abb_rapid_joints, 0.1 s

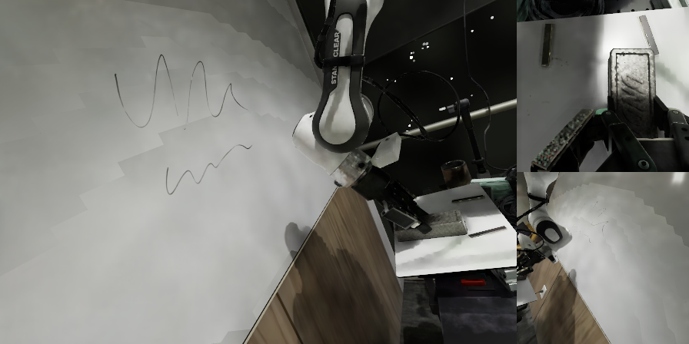R joints 10 17 -3 -140 4 126 3, 329 52 80, -53 -1 -85, -1 100 0, 44. Camera 247 609 428, 60 -78 -18, -76 -49 -43
MoveAbsJ [10.2,16.7,-3.4,-140.0,4.2,125.5,2.7], vmax, fine, tool0;
g_MoveTo 44.0;

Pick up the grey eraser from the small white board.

MoveAbsJ [10.1,16.0,-3.4,-140.2,4.0,125.0,2.5], vmax, fine, tool0;
g_MoveTo 4.1;
